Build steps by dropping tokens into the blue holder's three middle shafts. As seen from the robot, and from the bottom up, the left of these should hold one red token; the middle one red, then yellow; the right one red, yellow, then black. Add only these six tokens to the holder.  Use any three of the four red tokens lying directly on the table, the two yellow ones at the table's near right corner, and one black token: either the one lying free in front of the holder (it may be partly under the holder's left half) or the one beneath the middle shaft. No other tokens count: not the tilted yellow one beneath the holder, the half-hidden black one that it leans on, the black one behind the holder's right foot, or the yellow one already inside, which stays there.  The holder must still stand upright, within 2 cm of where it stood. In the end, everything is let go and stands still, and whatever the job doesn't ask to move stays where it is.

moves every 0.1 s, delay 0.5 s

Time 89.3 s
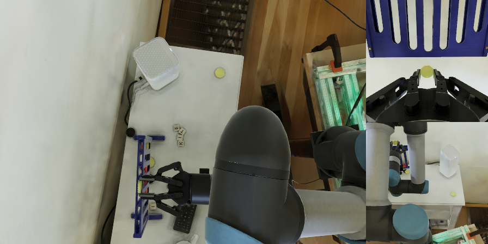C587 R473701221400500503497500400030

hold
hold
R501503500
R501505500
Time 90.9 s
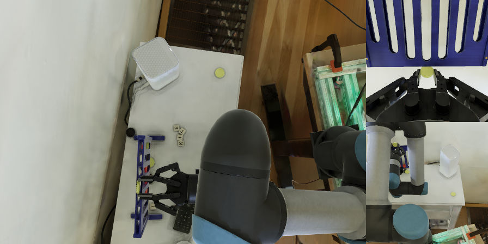C587 R472706221400499503497500400030

R501500500500500500514
R501499500500500500511
R500499500500500500511
R500499500500500500511
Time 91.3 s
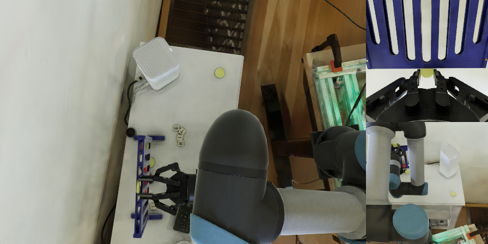C587 R472707221400499503497500400030

R500500500500500500511
hold
hold
hold
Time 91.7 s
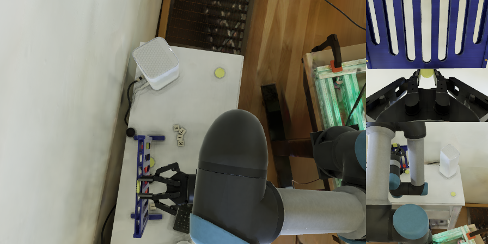C587 R472707221400499503497500400030

hold
hold
R504496500
R507492500
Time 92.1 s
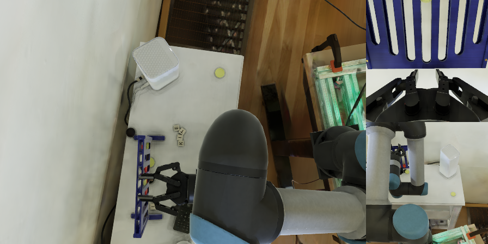C587 R472707221400498503497500400041

R513490503500500496500
R518489506500500491500
R522492515500500485500
R524496523500500481500
R526503534499500476500
R527510543499500472500
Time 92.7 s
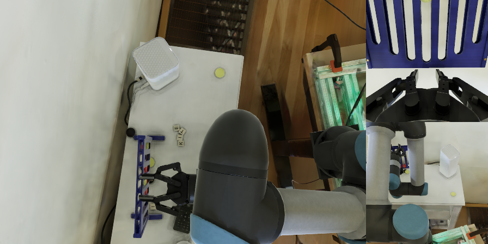C587 R473707221400499503497500400041

R528520554499500468500
R529529562499500465500
R529538567498500463500
R530545571498500462500
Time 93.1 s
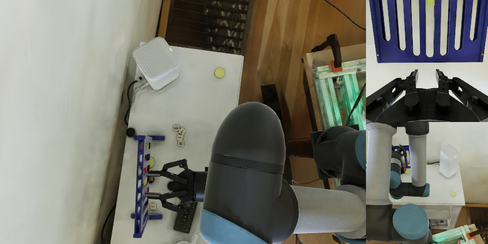C587 R478705224400509503497500400041

R531550572498500462500
R532554573498500463500
R535556573498500464500
R537557573498500464500
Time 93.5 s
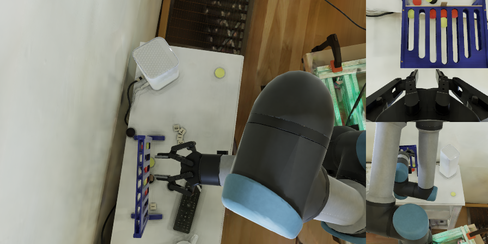C587 R484709236406534504496501400041

R540556573498499465500
R542555574498499465500
R545553574498499466500
R548552574498500466500
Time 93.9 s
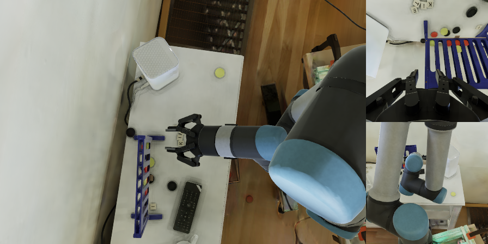C587 R490721254422562504496501400041

R552550574499500467500
R555548574499500467500
R556545571499500469500
R556543567499500471500
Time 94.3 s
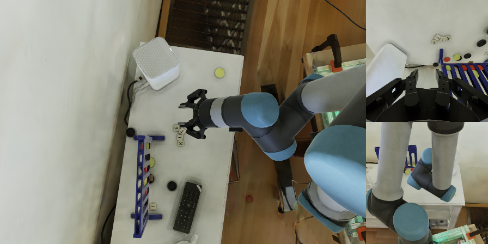C587 R500735271444583502497500400041

R550539558499500475500
R545537551499500478500
R535532538499500483500
R526528528499500487500
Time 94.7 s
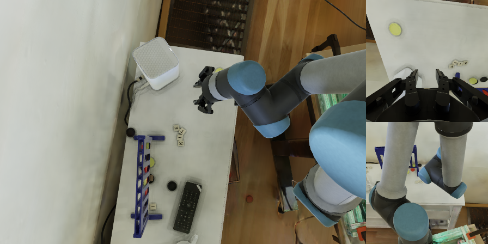C587 R512747288469595501496500400041

R517521518499500491500
R510516511500500495500
R505510507
R502506504
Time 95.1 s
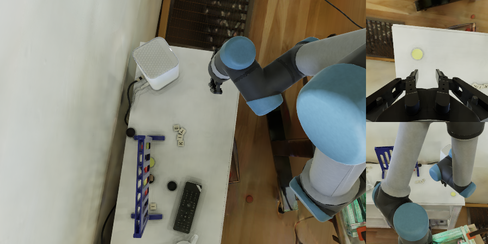C587 R524757303490600501496500400041

R501503503
R500502503
R500501503
R500501502
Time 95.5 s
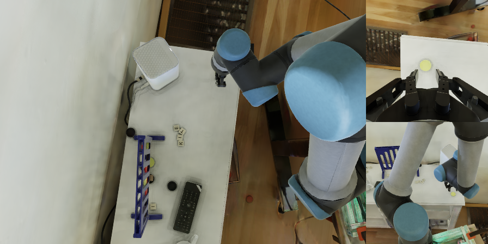C587 R529763307499600500496500400041

hold
hold
hold
hold
